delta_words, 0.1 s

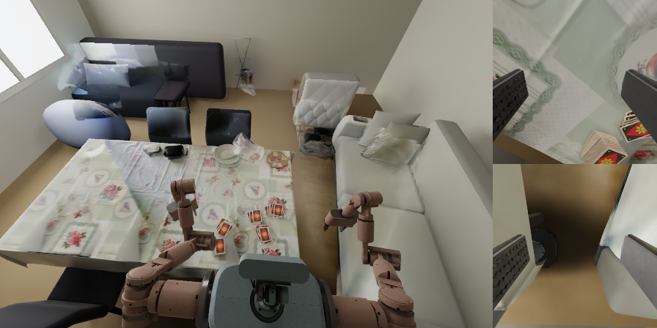R 505 1090 474, -1 100 1, 100 1 -5, 82. L -325 1096 539, 0 100 2, 80 -1 60, 82. Camera 1199, 1 75 66, 100 -1 0

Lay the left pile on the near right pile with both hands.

R left 3 tipaway 0 close 40 L right 1 tipaway 0 close 39
